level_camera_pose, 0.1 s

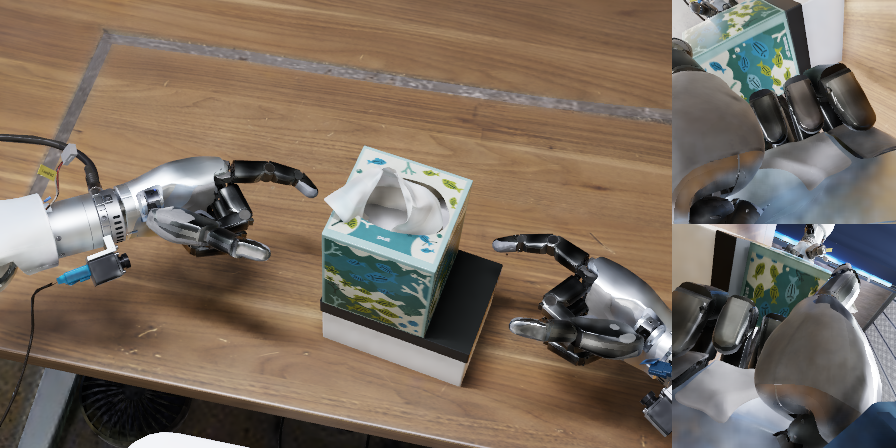R 163 862 483, -100 -2 -4, 4 -31 -95, 95, tips -32 -116 241, -31 -228 239, -3 -143 149, 20 -140 146, 38 -145 136. L -55 856 551, 89 8 -45, 40 35 85, 95, tips -32 112 242, -35 223 241, -4 148 149, 15 150 144, 34 154 132. Camera 1017, 0 84 55, 100 0 0
R541716371400498496504469405095t500500500i500500500m500500500r500500500l500500500 L486714388589508455540535585095t500500500i500500500m500500500r500500500l500500500

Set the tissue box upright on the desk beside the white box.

R539716369400498493508469405095 L486714386588509453541535584095
